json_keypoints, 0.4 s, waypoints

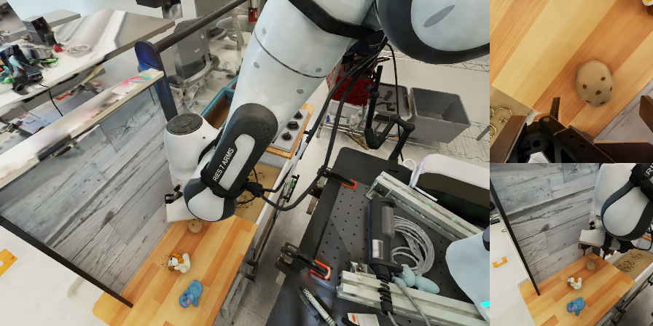R 631 145 182, 9 3 -100, 69 72 9, 80. Camera 313 379 807, 35 -57 -74, -85 -53 0
{"arm": {"points": [620.2, 141.2, 301.3, 597.1, 109.0, 177.6, 665.9, 180.9, 186.3]}}

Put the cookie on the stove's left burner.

{"arm": {"points": [623.4, 147.4, 250.8, 600.3, 115.1, 127.0, 670.8, 185.4, 135.9]}}
